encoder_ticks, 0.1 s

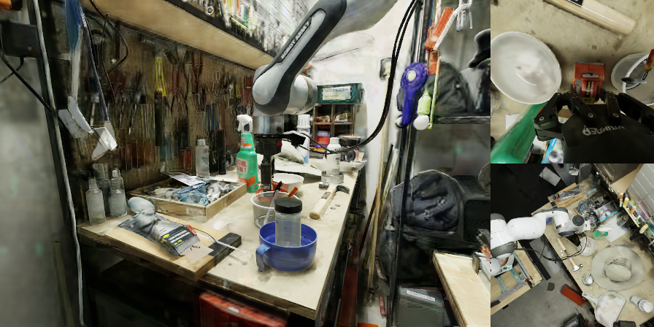R joints -5 21 -9 -116 5 138 -35, 583 -145 42, 0 0 -100, -30 95 0, 58. Camera 312 492 260, 47 -86 -19, -88 -48 -2
1991,2287,1942,730,2104,3619,1645,58

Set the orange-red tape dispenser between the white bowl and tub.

1996,2292,1938,733,2104,3622,1655,18
